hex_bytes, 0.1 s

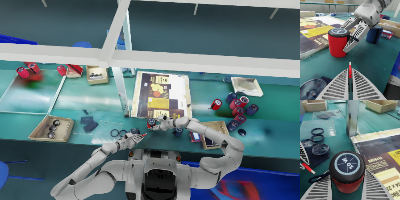R 42 1279 556, -69 67 26, 35 -1 94, 83. L -39 1291 450, 71 52 48, 60 -9 -79, 6. Camera 1336, 2 85 53, 100 -2 0

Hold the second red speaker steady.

7FB7F180573A7FF8BD5A6800800800800800800FFF
